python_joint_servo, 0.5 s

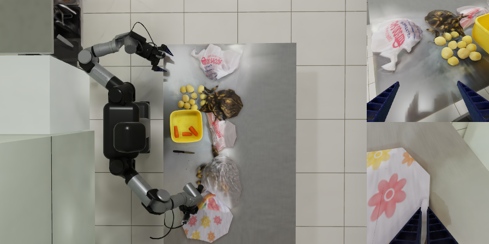R joints 67 -153 -35 -82 -91 67 52, 349 -577 19, -17 -72 -67, -96 27 -5, 10. L joints 64 50 68 -130 126 52 136, 249 412 160, 76 -33 -56, -38 -93 2, 103. Camera 368 70 1993, -2 -1 -100, 100 0 -2
right.servo_j([1.175, -2.669, -0.619, -1.433, -1.580, 1.177, 0.901])
right.gripper.move(0.010)
left.servo_j([1.125, 0.879, 1.190, -2.263, 2.206, 0.902, 2.379])
left.gripper.move(0.103)

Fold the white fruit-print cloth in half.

right.servo_j([1.042, -2.529, -0.558, -1.590, -1.465, 1.182, 0.859])
right.gripper.move(0.000)
